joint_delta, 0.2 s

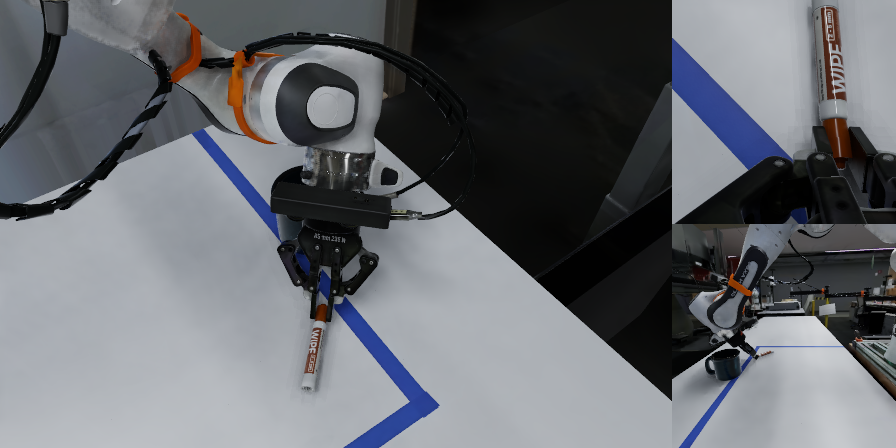R joints 3 55 -8 -85 -21 114 -35, 584 -135 17, -40 -41 -82, -71 70 0, 18. Camera 367 -493 674, 36 54 -76, 83 -56 0

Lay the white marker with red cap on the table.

R499500502501505496498482
